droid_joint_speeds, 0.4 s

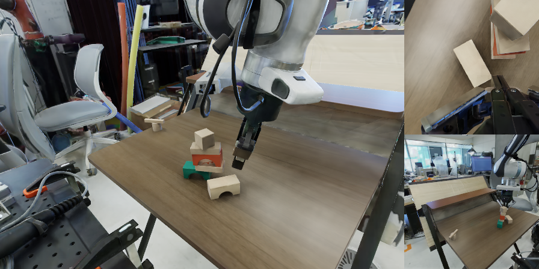R joints -5 44 -11 -97 23 127 28, 596 -119 58, -16 24 -96, 85 53 -1, 3. Camera 288 -391 334, 56 69 -45, 74 -66 -9

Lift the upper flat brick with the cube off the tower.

[0.00, 0.00, 0.00, 0.01, -0.01, -0.01, 0.01, 0.80]
